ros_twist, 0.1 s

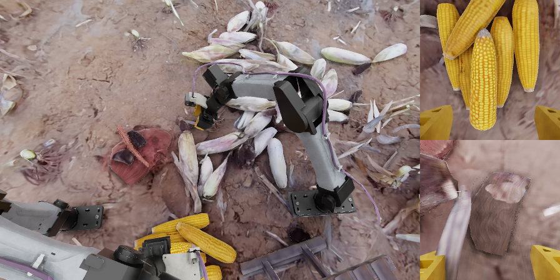R 347 -6 242, -17 64 -75, 98 0 -21, 59. L -131 84 403, 2 -17 -99, -100 -9 -1, 63. Camera -81 -1 991, 41 -6 -91, -7 -100 4

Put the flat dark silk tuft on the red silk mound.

right_twist: {linear: {x: 0.004, y: 0.018, z: -0.020}, angular: {x: -0.03, y: 0.03, z: -0.04}}
right_gripper: {position: 0.060}
left_twist: {linear: {x: 0.000, y: 0.000, z: 0.000}, angular: {x: 0.00, y: 0.00, z: 0.00}}
left_gripper: {position: 0.064}
